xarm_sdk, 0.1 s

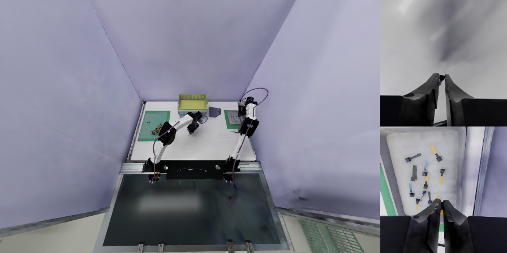R 504 -504 69, 40 -1 -92, -1 -100 0, 6. L 314 -2 44, 8 -8 -99, -67 -75 1, 7. Camera -169 17 954, 52 -1 -85, -1 -100 1
right.set_servo_cartesian([504.1, -503.6, 69.4, 179.7, -23.7, -0.6])
right.set_gripper_position(61)
left.set_servo_cartesian([314.4, -2.0, 43.6, 179.5, -6.5, -41.8])
left.set_gripper_position(72)

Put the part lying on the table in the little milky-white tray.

right.set_servo_cartesian([511.9, -503.9, 57.5, 180.8, -24.4, -0.6])
right.set_gripper_position(17)
left.set_servo_cartesian([317.5, -7.6, 36.7, 180.0, -7.1, -42.2])
left.set_gripper_position(15)
